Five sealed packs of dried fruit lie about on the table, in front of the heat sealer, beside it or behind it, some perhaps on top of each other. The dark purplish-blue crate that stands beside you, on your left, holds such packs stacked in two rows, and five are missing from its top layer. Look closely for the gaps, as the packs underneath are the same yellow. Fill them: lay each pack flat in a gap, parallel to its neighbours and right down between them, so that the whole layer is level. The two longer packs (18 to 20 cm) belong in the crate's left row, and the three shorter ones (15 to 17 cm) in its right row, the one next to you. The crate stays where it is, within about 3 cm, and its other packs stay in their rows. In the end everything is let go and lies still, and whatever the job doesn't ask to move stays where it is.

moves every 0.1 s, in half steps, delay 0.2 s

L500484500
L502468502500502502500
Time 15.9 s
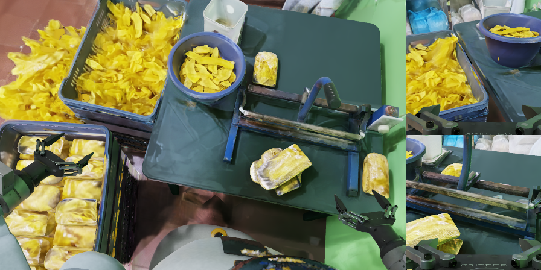C570 R602704282489558581599502511103e578655137 L416701317544555571584501446103e421678186

L507456505497512509500e435456499
L513454508494520513500e405436504
L516462510491526520500
L520466513491530522500
L523468514493532521500e399416541
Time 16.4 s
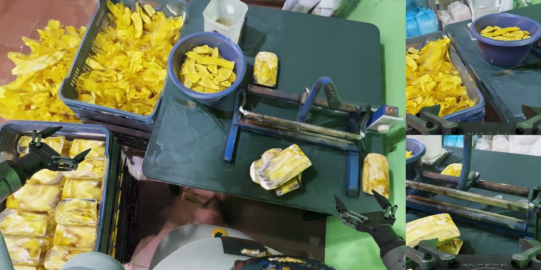C570 R602704282489558581599502511103e578655137 L418691318548561563577506436103e407669189

L521474515491532522500e402402543
L516482511489530522500
L519478515491530522500
L519478517491530522500e434408566
L521476519491532522500e437396573
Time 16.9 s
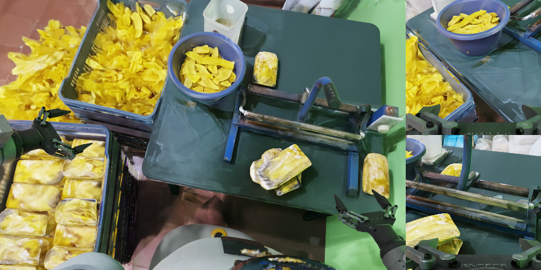C570 R602704282489558581599502511103e578655137 L424683323550576542551513415103e385649202

L510488512496518513500
hold
L496502499
hold
L498502500500500502500e498496502
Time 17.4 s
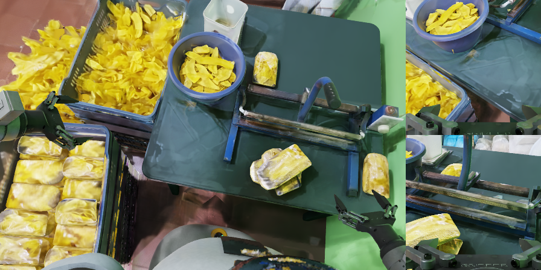C570 R602704282489558581599502511103e578655137 L426681325548581535540515409103e377638212

L495504507502504510500e494486511
L492508515503512520500e487474529
L494510525505520528500e481460544
L493512534506526534500e481450558
L495514543509534541500e481440570
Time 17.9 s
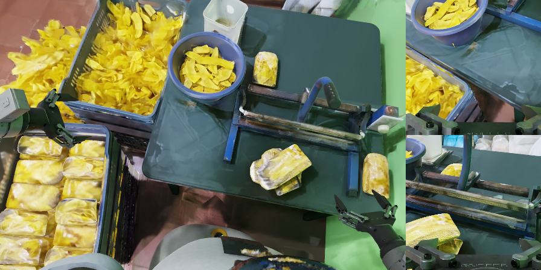C570 R602704282489558581599502511103e578655137 L425683328541585533531521407103e376632217

L503514552510540545500e486434585
L516514556510546549500e492432599
L531516564512554549500e502434611
L556520566512564549500e515438623
L580526566510568549500e529446635
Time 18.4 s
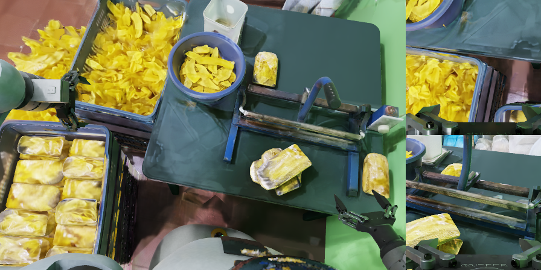C570 R602704282489558581599502511103e578655137 L428686344513594531475533409103e375616243

L604532562510574545500e544452643
L631540553511580541500e559464644
L652552537510584537500e574480642
L677560515508586533500e588496639
L694564494507586529500e603510633
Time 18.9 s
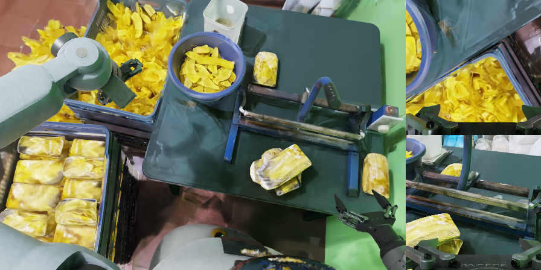C570 R602704282489558581599502511103e578655137 L460696358500593538413519454103e389608277

L707568467506588523500e614524621
L711570440503588520500e619536608
L709568418502584514500e625544591
L704562399504578510500e626550574
L689556383503574506500e623554558
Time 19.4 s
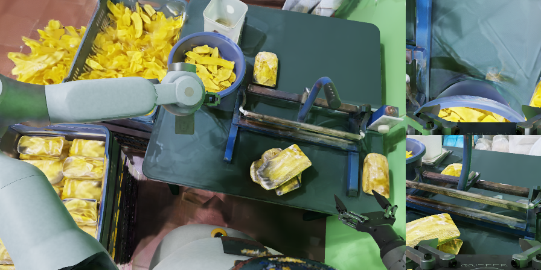C570 R602704282489558581599502511103e578655137 L507710348512591539403502523103e414613303

L675546371502568502500e614554542
L651536373502560500500e606552529
L631526375500554498500e596548518
L607518389502544498500e581542511
L586510407502534498500e568534505
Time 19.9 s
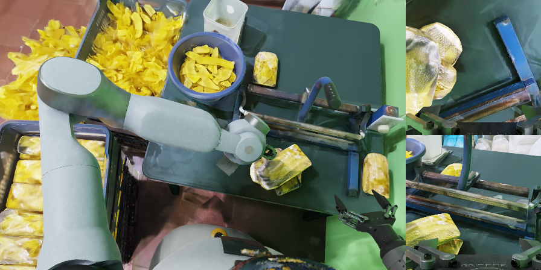C570 R602704282489558581599502511103e578655137 L552721315531591528435499576103e443625314

L561506429500526498500e549524502
L536500462500514498500e526514500
L514500487e510506500
L506498497
hold
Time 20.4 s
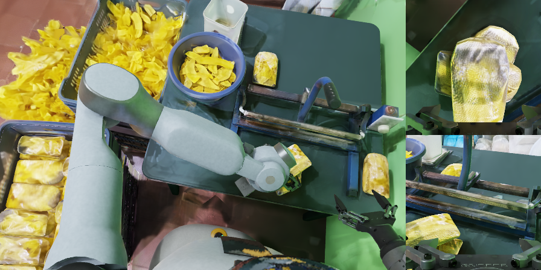C570 R602704282489558581599502511103e578655137 L563723303536590523447499585103e453631315

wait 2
L507524507
L514548512502498500500
L508554509e531496503
L507544503e531480505
L504526510
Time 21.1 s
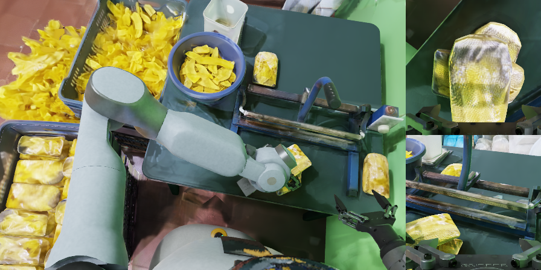C570 R602704282489558581599502511103e578655137 L565730303536590524447499585103e456632315

L501520508
L503512504500500498460
L502508500498500498460e513480504
L500504500498498500468e513478504
L496502503500500502478
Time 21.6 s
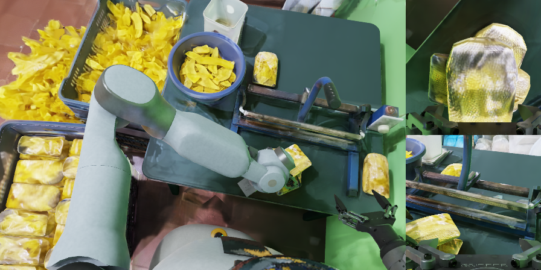C570 R602704282489558581599502511103e578655137 L566734305537590524447500585084e459631316

L498502500502500500479
L498502500500500500479
L498478498
L498454498
L493418505502500500490
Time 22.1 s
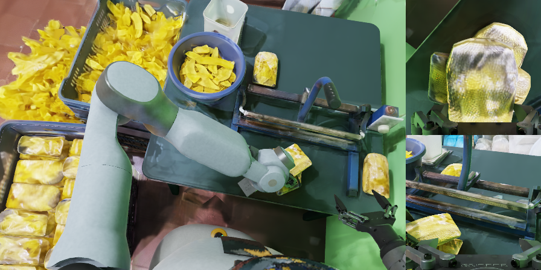C570 R602704282489558581599502511103e578655137 L565733305536590523446500584084e459626316

L485398507502498500490
L462396514504494497490
L441406520504490497490
L421420523502486502490
L419424524502486502490
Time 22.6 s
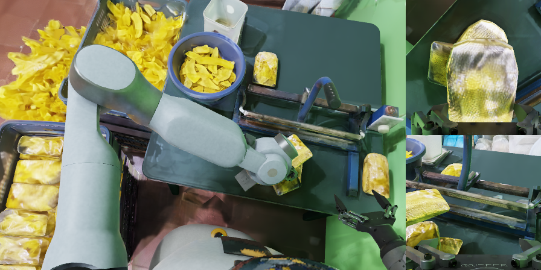C570 R602704282489558581599502511103e578655137 L556712309534590526442498581084e450615316

L415426526504482501490
L413428527504480501490
L417426524504480499490
L417424526506480499490
L421420523506482501490
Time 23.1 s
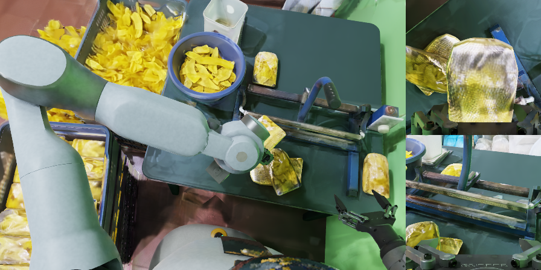C570 R602704282489558581599502511103e578655137 L531693316525591534427495568084e427602309

L423418523504482501490
L458448515504490499490
L489478506
L501498496
hold
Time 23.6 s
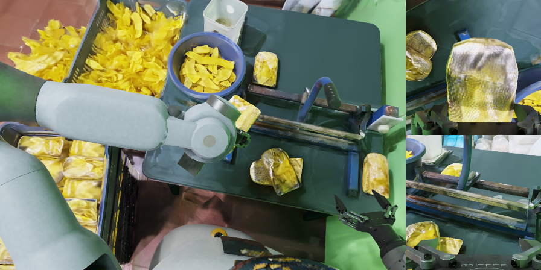C570 R602704282489558581599502511103e578655137 L519681320521590538421493560084e414596302

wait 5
L490502514500494498490e493500495
L460510549497476496490e471504483
L409522596495450495490e445510465
L351536637492424491490e422516444
L290550653492406489490e406522422
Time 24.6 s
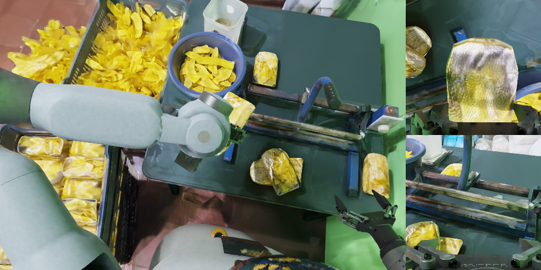C570 R602704282489558581599502511103e578655137 L511683329517590540412496547084e408597297

L227568647494392489490e398530401
L319544583497434494490e439518437
L288556554497430496490e441522427
L200580534499402494490e427534393
L253570517498424498490e445526416
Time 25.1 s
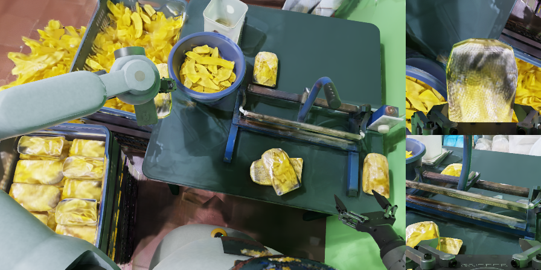C570 R602704282489558581599502511103e578655137 L461695356495591542403506477084e389603278

L260572473498430500490e458526416
L204590428500410500490e453536386
L256582425494430503490e465532413
L297574400494438503490e477528423
L281578364499428506490e478532406
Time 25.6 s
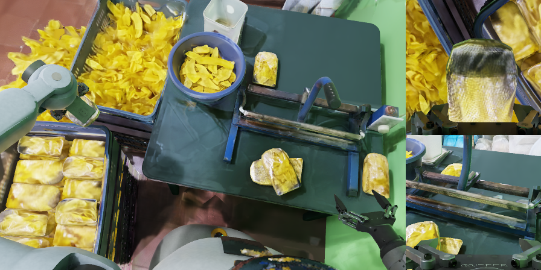C570 R602704282489558581599502511103e578655137 L389718346468592524445503417084e376611254

L321570374493446507490e485524425
L373554383493460505490e492520442
L391544395499460504490e495524444
L400546389495464505490e496520450
L461516458498486502490e499508484
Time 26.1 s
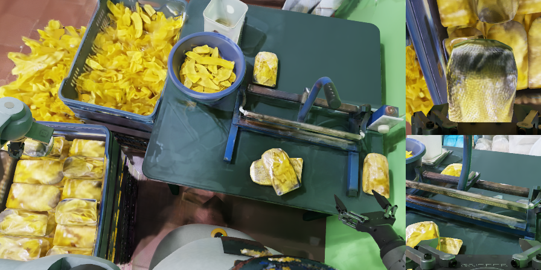C570 R602704282489558581599502511103e578655137 L348733314457590503490499401084e373616239

L494500501
hold
hold
hold
L500530500
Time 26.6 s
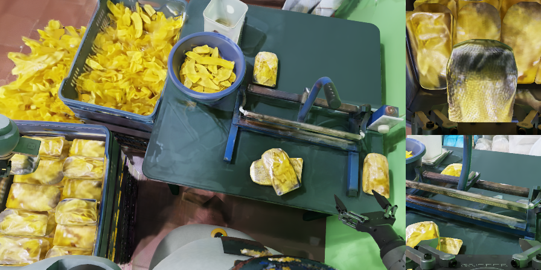C570 R602704282489558581599502511103e578655137 L345734312456590502493499400084e373617237

L502558502
L497570496
L493570493
L490570491
L490570491
L488568492
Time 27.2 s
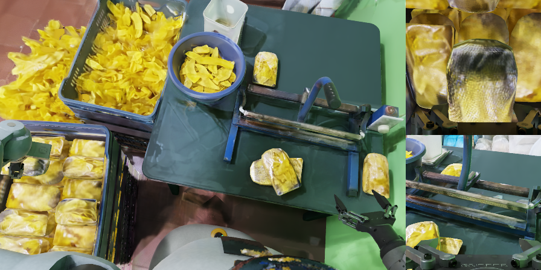C570 R602704282489558581599502511103e578655137 L347751313457590503494501400083e376614253

L488564492
L491548493
L496536499
L498524500498502500514
L498516500498502500507
